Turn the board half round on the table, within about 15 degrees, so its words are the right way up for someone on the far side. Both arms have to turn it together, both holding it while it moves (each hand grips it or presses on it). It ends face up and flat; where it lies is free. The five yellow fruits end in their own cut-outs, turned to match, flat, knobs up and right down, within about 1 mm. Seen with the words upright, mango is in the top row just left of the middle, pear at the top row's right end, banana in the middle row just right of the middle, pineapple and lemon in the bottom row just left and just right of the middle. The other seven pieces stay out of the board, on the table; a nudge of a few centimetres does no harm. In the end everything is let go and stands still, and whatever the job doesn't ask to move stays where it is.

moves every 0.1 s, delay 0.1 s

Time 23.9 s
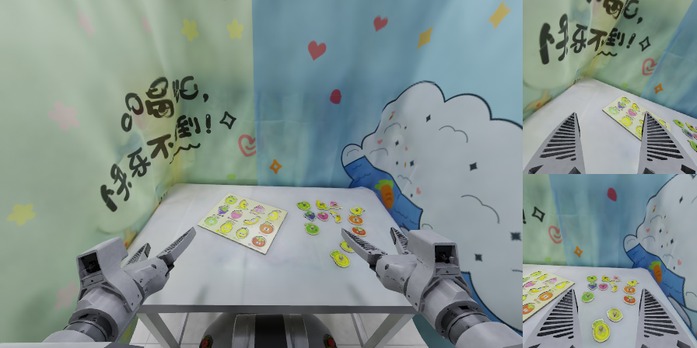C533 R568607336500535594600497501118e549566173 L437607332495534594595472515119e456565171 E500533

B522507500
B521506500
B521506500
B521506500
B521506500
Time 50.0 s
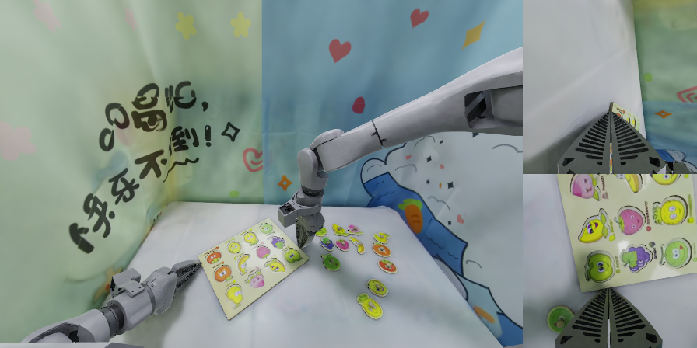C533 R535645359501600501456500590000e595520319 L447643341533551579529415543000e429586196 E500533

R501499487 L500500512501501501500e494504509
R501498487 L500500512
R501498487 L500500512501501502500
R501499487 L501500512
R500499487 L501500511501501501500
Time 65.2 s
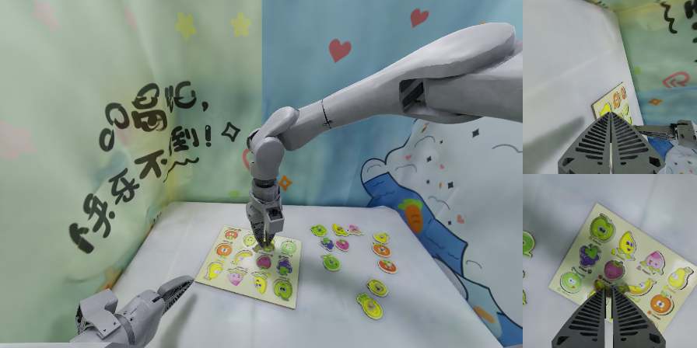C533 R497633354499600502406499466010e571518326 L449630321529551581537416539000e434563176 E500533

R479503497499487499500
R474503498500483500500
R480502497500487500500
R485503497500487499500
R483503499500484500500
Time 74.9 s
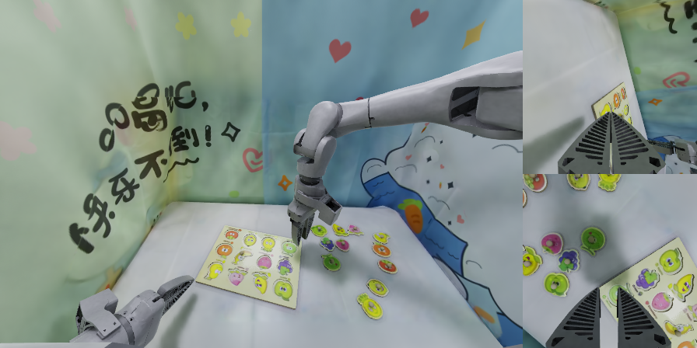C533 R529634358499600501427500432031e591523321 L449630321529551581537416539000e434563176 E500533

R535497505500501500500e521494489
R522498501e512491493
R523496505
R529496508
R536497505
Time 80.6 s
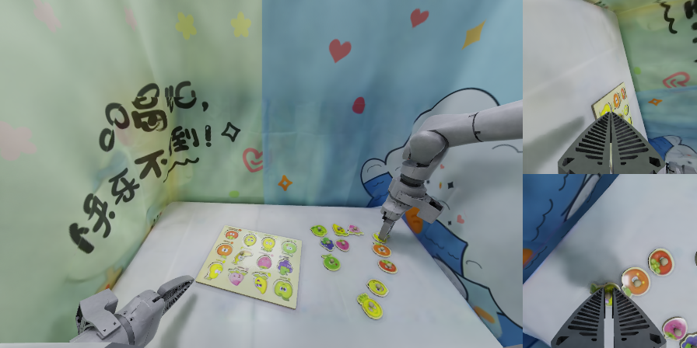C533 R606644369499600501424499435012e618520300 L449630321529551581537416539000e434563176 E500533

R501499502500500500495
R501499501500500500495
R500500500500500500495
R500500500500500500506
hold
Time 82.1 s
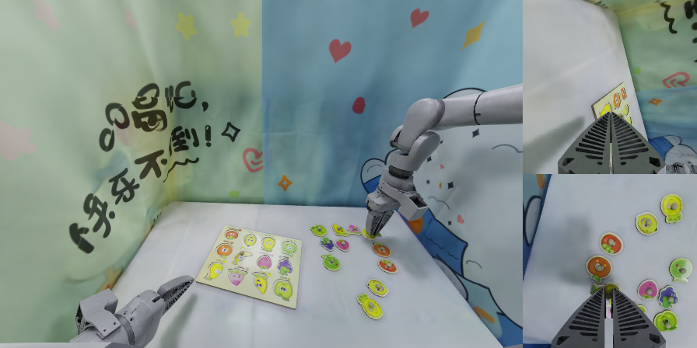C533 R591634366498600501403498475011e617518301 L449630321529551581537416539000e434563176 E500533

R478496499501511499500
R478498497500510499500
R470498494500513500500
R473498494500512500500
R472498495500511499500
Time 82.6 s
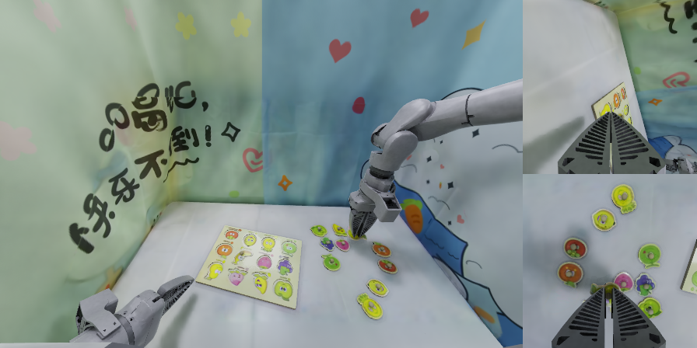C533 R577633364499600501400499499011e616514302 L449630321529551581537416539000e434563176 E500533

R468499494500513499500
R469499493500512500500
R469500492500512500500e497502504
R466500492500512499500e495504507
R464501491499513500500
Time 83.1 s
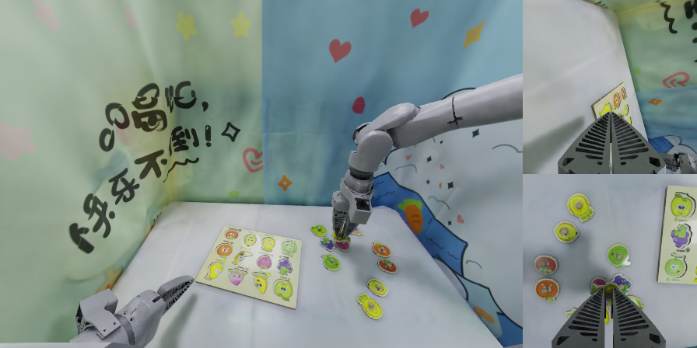C533 R562631361500600502402499521011e614512304 L449630321529551581537416539000e434563176 E500533

R464502489499513500500
R464502490500512500500
R463502490500512500500
R478502493499507500500
R478502493499507499500
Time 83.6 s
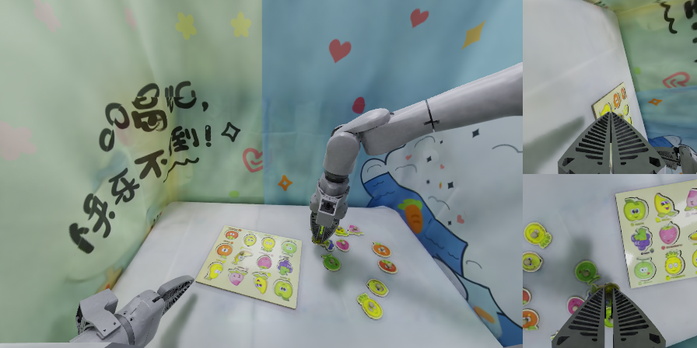C533 R545631358500600502409499541011e608512309 L449630321529551581537416539000e434563176 E500533

R470501492499510500500
R463502490500512500500
R477503492500507500500
R476503492499507500500
R468502491499510500500
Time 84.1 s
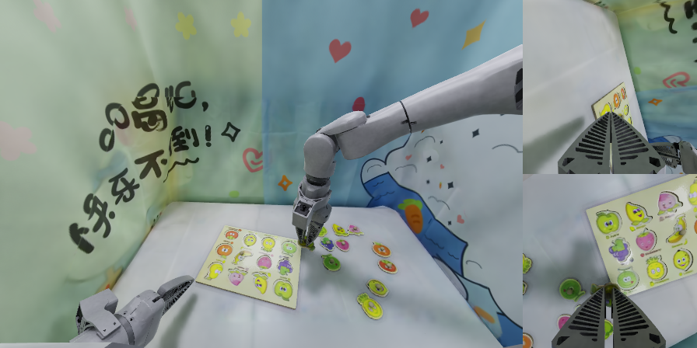C533 R533631355500600502417499555011e601512315 L449630321529551581537416539000e434563176 E500533

R463502490500512500500
R477503492499507500500
R477504492499507500500
R469502492500511500500
R463503491500513500500
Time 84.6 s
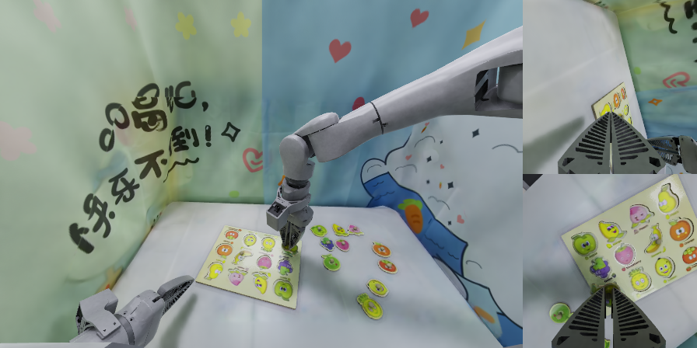C533 R519631352500600502427499569011e591514320 L449630321529551581537416539000e434563176 E500533

R478504494499507499500
R479504494499507499500
R470502492499511500500
R464503491500513500500
R465504490500514500500
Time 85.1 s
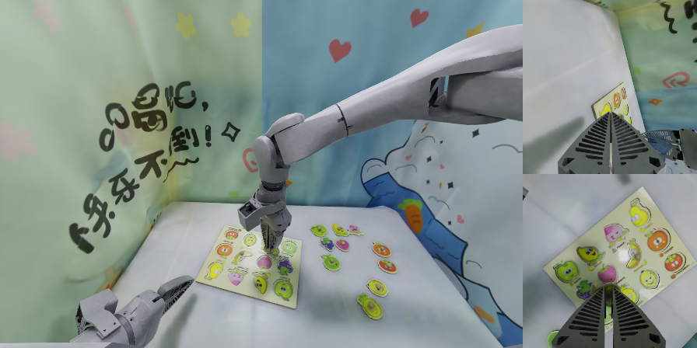C533 R505631349501600501441499581011e577519325 L449630321529551581537416539000e434563176 E500533

R464504490500514500500e464525505
R468505490499512500500e466524503
R468507488498513500500
R465505489499515500500
R471504490499512499500
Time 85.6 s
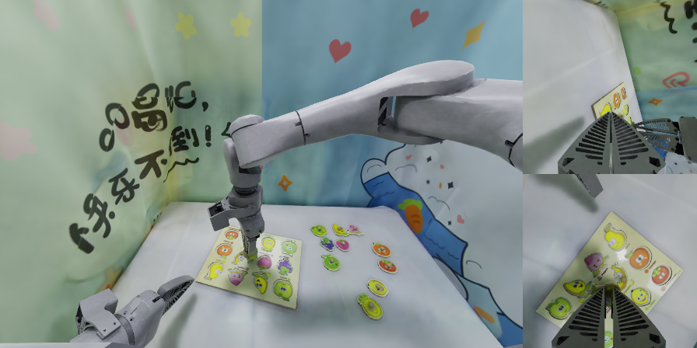C533 R488632345500600502462499593011e561528327 L449630321529551581537416539000e434563176 E500533

R472506489499513499500
R466504490500517500500
R477505489499512500500e470501494
R477502495500511500500
R474502497500516500500
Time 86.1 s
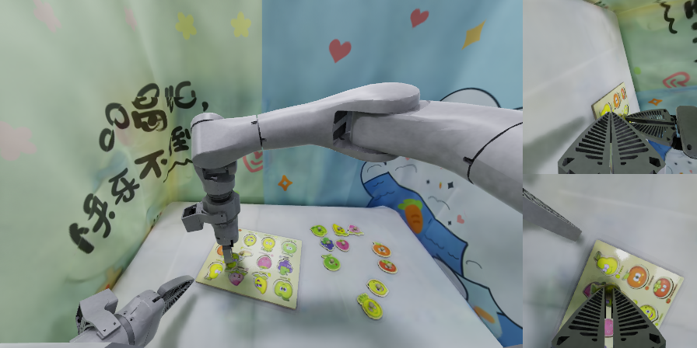C533 R475633340501600500485500599011e543534324 L449630321529551581537416539000e434563176 E500533

R482502500501511499500
R485501501502511499500
R485503497501515500500e478494491
R488501502501511500500
R489504504501507500500
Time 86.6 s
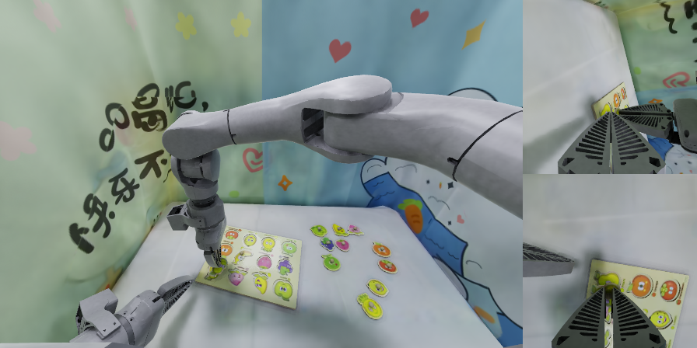C533 R466635338501600500509500600011e532531320 L449630321529551581537416539000e434563176 E500533

R491508499500506500500
R493510496500506500500e490498495
R495506496499503500500e493490497
R495503505
R497504503
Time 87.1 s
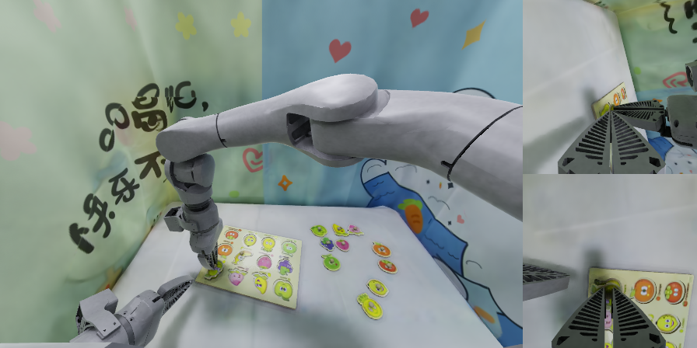C533 R463638337501600499517500599011e527531318 L449630321529551581537416539000e434563176 E500533

R499506502
R499505500e498492499
R499506499e498491500
R497502502
R498503500
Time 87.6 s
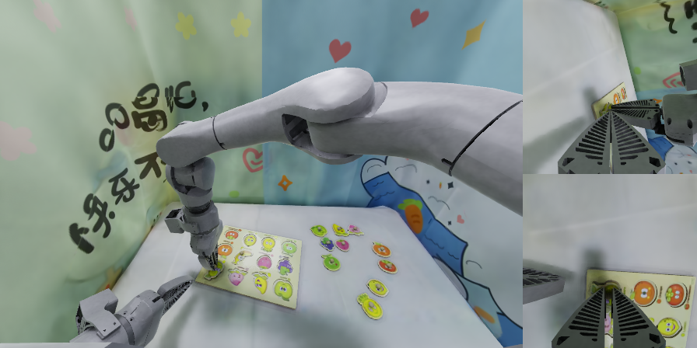C533 R463640338501600500517500599011e527529318 L449630321529551581537416539000e434563176 E500533

R499504499
R499503499
R499503499
R499503499
R500502499e499496499
R500502500e499496500
hold
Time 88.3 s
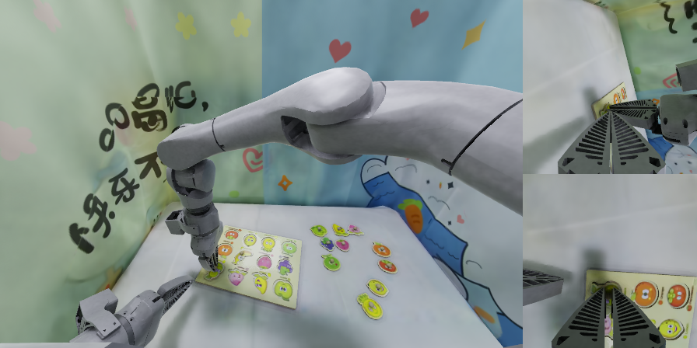C533 R463641338501600500517500599011e527528318 L449630321529551581537416539000e434563176 E500533

hold
hold
hold
R501501501
R501501501
R501502500
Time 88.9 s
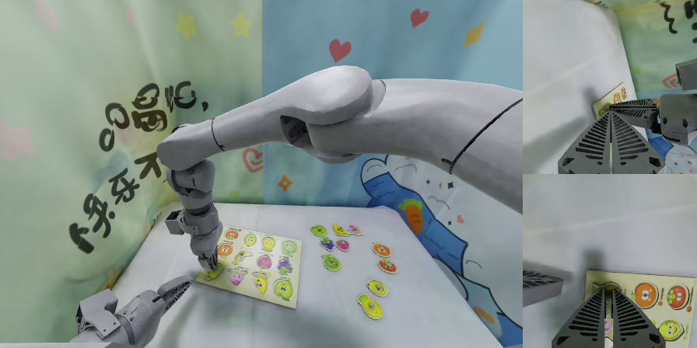C533 R463641338501600500517500599011e526528318 L449630321529551581537416539000e434563176 E500533

R500502500
R500502500
R500502500
R500503500
R500503500
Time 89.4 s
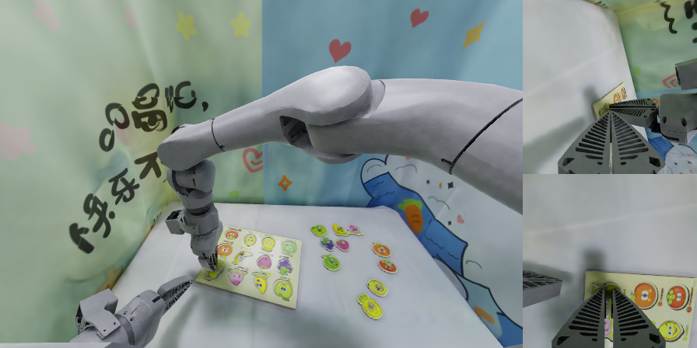C533 R463641338501600500517500599011e526528318 L449630321529551581537416539000e434563176 E500533

R500503500
R501503500
R501502500
R501502500
R501502500
R501502500
R501502500
R501502500
R501502500
R501502500
R501502500
R501502500
R501502500
R501502500
R501502500
R501500499
R501498499
R501498499
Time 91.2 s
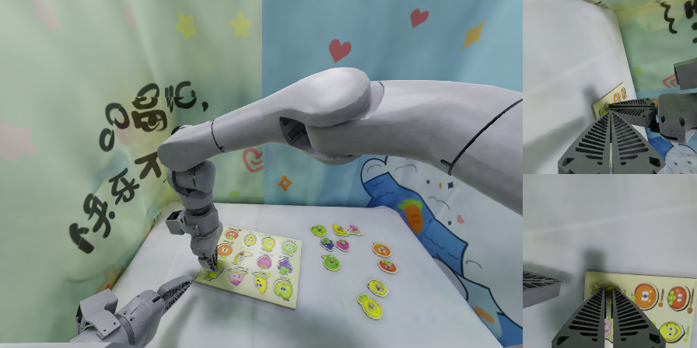C533 R463642338501600500517500599011e526528318 L449630321529551581537416539000e434563176 E500533

R501499498
R501499498
hold
R500499499
R499500499
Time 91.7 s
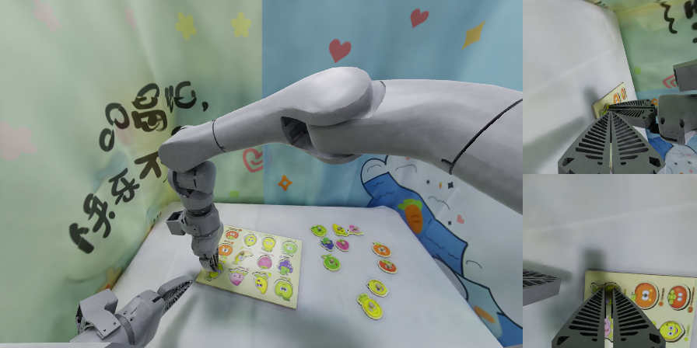C533 R463642338501600500517500599011e527528318 L449630321529551581537416539000e434563176 E500533

hold
R499501499
R499501500
R499502500
R499502500
R500502500
R500502500
R500502500
hold
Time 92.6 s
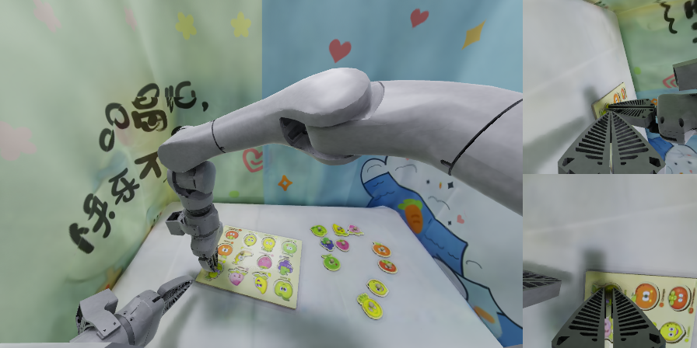C533 R463642338501600500517500599011e526529318 L449630321529551581537416539000e434563176 E500533

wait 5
R501501501
R501501501500499500517
R501500500500499500517
R500498499500500500518
R500496499500500500512
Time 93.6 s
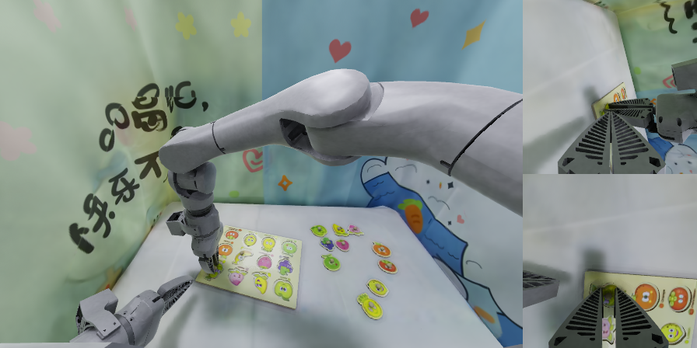C533 R463643338501600500517500599023e527528318 L449630321529551581537416539000e434563176 E500533

R507485499500500500508
R514475498
R526478500
R534486500
R535489499e536475512
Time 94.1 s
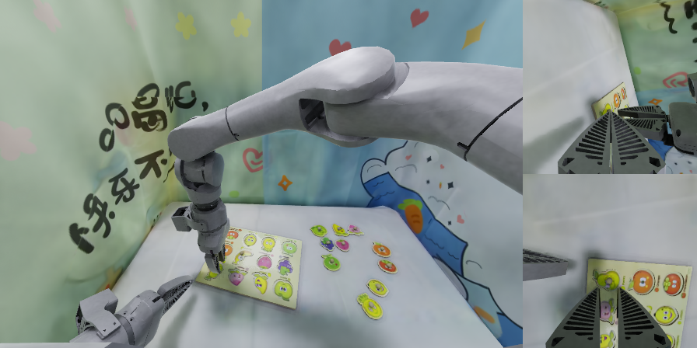C533 R470637337502600500516500599031e534522322 L449630321529551581537416539000e434563176 E500533

R534491498e535474509
R537493500
R536494499
R537495498
R538496498
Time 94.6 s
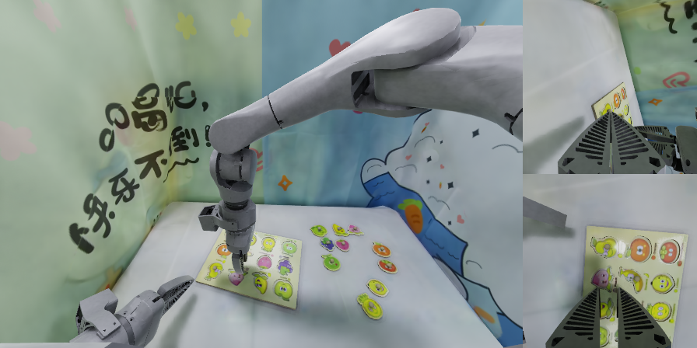C533 R488634335501600500516500599031e552514326 L449630321529551581537416539000e434563176 E500533

R537496498
R537497499e533486498
R537497499e534487496
R535496498
R536496498
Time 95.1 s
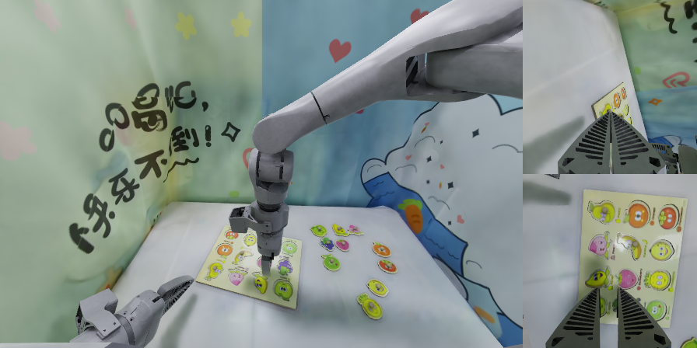C533 R507634333501600499516500599031e569509325 L449630321529551581537416539000e434563176 E500533

R537497498
R536497497
R535497496
R536497497
R536498497
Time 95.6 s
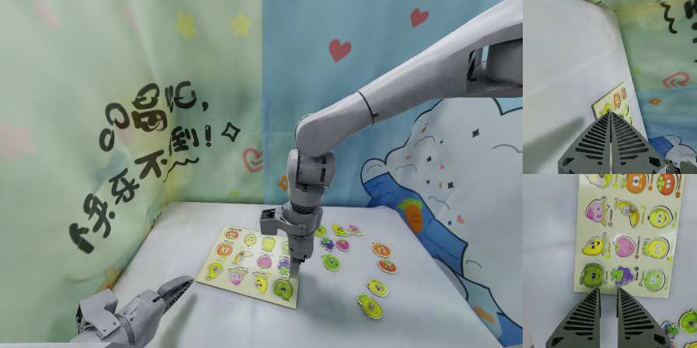C533 R525634331501600500516500599031e587507321 L449630321529551581537416539000e434563176 E500533

R536498496
R537498495
R537497496
R537497496
R537497496
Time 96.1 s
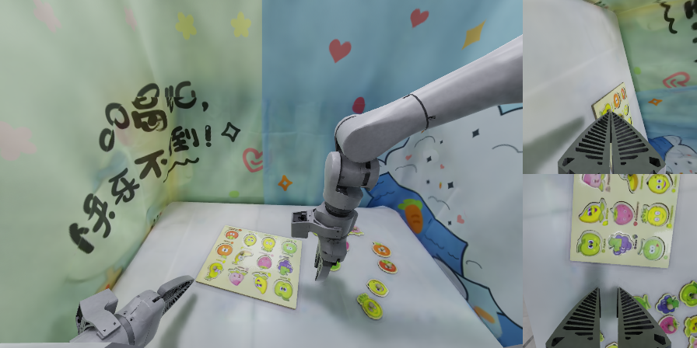C533 R543634329501600500516500599031e603507312 L449630321529551581537416539000e434563176 E500533

R536498496
R536498497
R536497497
R535497497
R534497498
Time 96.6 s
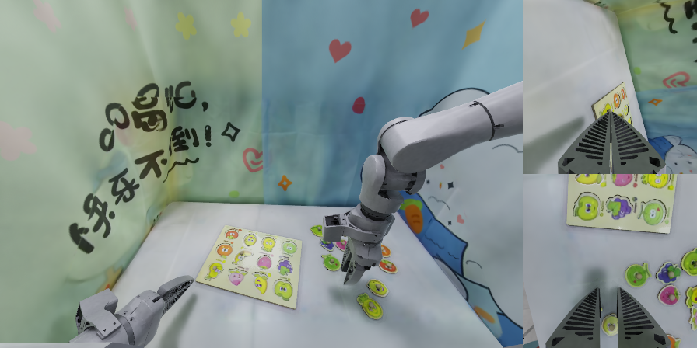C533 R563635327502600499516500599031e618508297 L449630321529551581537416539000e434563176 E500533

R531497499
R525496501
R516495502
R513497503
R512500502e509510481
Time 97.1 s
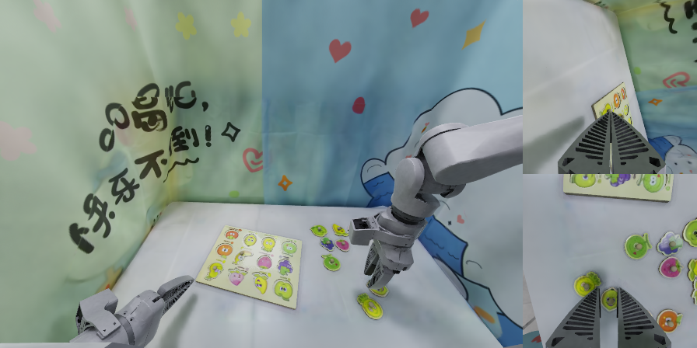C533 R577636325502600499517501599031e626508283 L449630321529551581537416539000e434563176 E500533

R511500503e508513483
R509501499
R507500500
R505499503
R505499503
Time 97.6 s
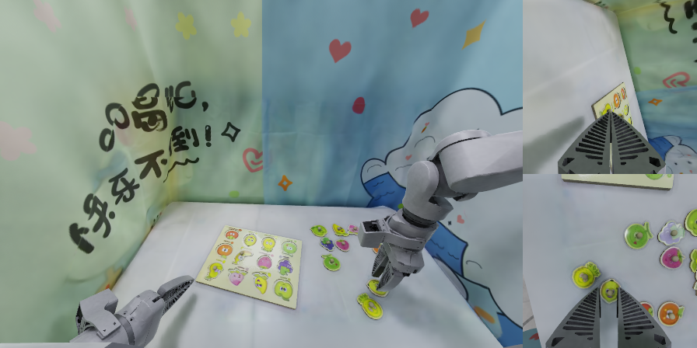C533 R582637324501600499517501599031e629511276 L449630321529551581537416539000e434563176 E500533

R505500503e503508491
R505500503e503509491
R505500501
R504499501
R501498503
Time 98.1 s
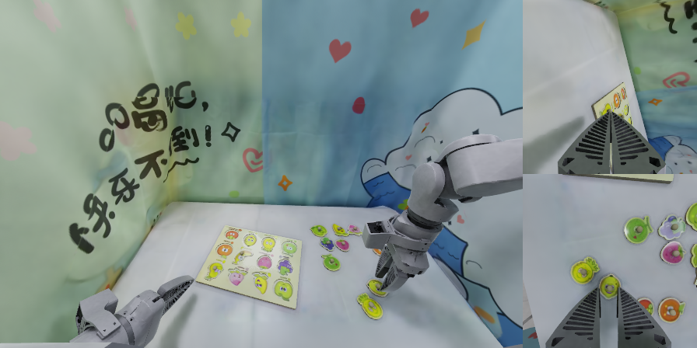C533 R585638324501600499517500599031e630513273 L449630321529551581537416539000e434563176 E500533

R500498502
R500498502
R499498502
hold
hold
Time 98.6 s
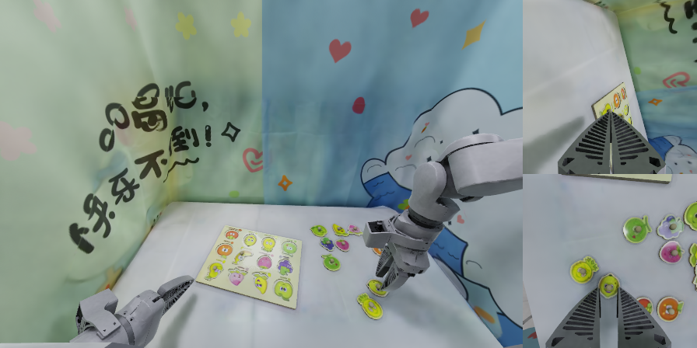C533 R585637324501600500517500599031e630513273 L449630321529551581537416539000e434563176 E500533

R499504501
R498509502
R499510500
R500509497
R500508499
R499507500
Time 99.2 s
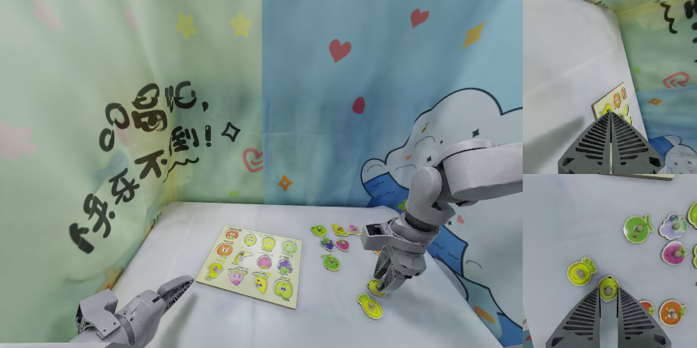C533 R585640325501600500517500599031e630515274 L449630321529551581537416539000e434563176 E500533

R499505499e501508499
R500505499e501509498
R500506497
R500505497
R502504498
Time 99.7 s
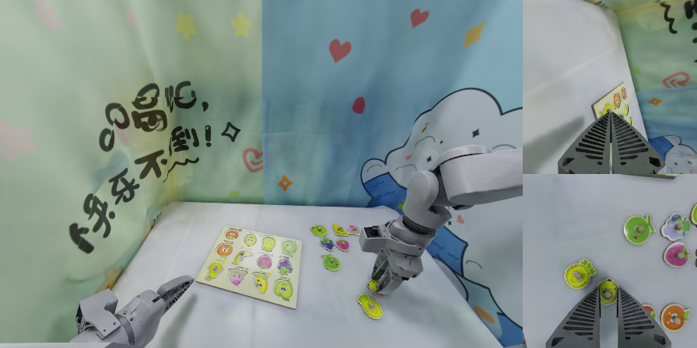C533 R584643325500600500516500599031e630518274 L449630321529551581537416539000e434563176 E500533

R502502500501500499495
R502502500501500499495
R501502498500500499492
R501501498499500500492
R500500498500500500492
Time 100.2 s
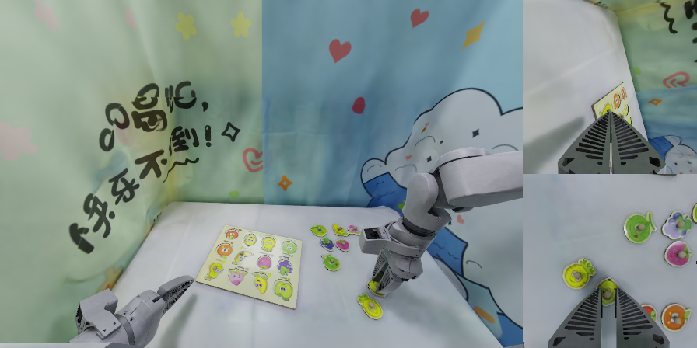C533 R585643325501600501516499599023e630518274 L449630321529551581537416539000e434563176 E500533

R500500500500500500492
R500500500500500500492
R501500500500500500494
R501500500500500500495
R500500500500500500495
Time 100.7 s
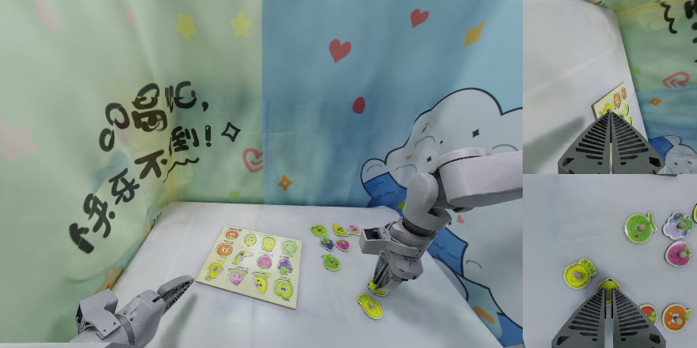C533 R585643325501600501516499599011e630518274 L449630321529551581537416539000e434563176 E500533

R500500500500500500495
R500500500500500500506
R498490500500498500500
R496479501500496500500
R489477506500488500500
